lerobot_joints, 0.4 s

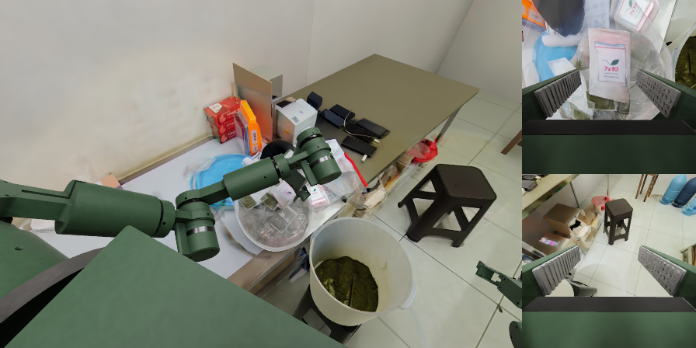R joints 111 -88 74 76 -9 -51 -158, 666 -432 141, 74 -2 -67, -3 -100 0, 85. L joints -127 -112 130 -61 10 102 -26, 620 226 204, 24 23 -94, -23 -93 -29, 83. Torso joints 349. Base. Head 26 48. Camera 104 27 888, 59 34 -73, 47 -88 -3
{"right_j1.pos": 111.0, "right_j2.pos": -88.3, "right_j3.pos": 73.9, "right_j4.pos": 76.3, "right_j5.pos": -8.7, "right_j6.pos": -50.8, "right_j7.pos": -158.1, "right_grip.pos": 100, "left_j1.pos": -127.1, "left_j2.pos": -111.7, "left_j3.pos": 129.9, "left_j4.pos": -61.3, "left_j5.pos": 10.3, "left_j6.pos": 101.8, "left_j7.pos": -26.0, "left_grip.pos": 98, "t1.pos": 349.2, "forward.pos": 0.0, "left.pos": 0.0, "turn_left.pos": 0.0, "pan.pos": 26.0, "tilt.pos": 47.9}

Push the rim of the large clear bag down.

{"right_j1.pos": 111.0, "right_j2.pos": -88.3, "right_j3.pos": 73.9, "right_j4.pos": 76.3, "right_j5.pos": -8.7, "right_j6.pos": -50.8, "right_j7.pos": -158.1, "right_grip.pos": 100, "left_j1.pos": -127.2, "left_j2.pos": -112.1, "left_j3.pos": 130.3, "left_j4.pos": -59.5, "left_j5.pos": 10.8, "left_j6.pos": 101.0, "left_j7.pos": -26.9, "left_grip.pos": 100, "t1.pos": 349.2, "forward.pos": 0.0, "left.pos": 0.0, "turn_left.pos": 0.0, "pan.pos": 25.9, "tilt.pos": 47.9}
